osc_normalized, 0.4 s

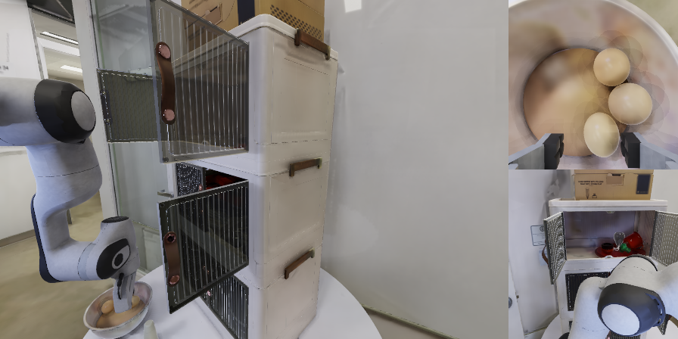R 439 281 71, 3 -1 -100, 67 74 1, 49. Camera 82 -322 629, 90 40 -20, 41 -91 1

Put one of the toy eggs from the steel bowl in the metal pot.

[0.003, -0.001, -0.051, 0.000, 0.000, 0.000, -0.27]
